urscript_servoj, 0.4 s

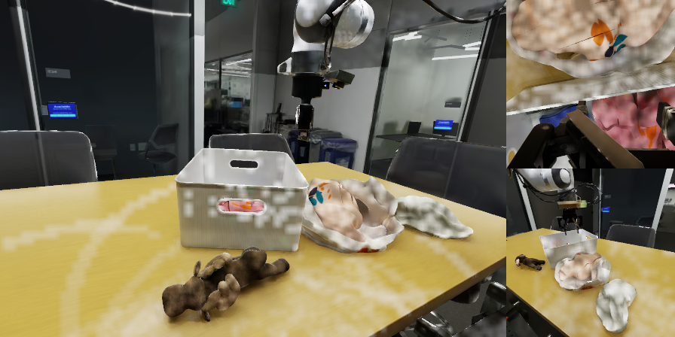R joints 13 12 1 -109 -3 122 -40, 591 139 229, -1 -3 -100, -82 57 -1, 71. Camera 20 549 334, 87 -41 -26, -41 -91 6
servoj([0.2278, 0.2128, 0.0158, -1.9053, -0.0454, 2.1313, -0.6952])
rq_move(47)

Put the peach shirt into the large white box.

servoj([0.1934, 0.1137, -0.0429, -2.0476, -0.0097, 2.1816, -0.4394])
rq_move(46)
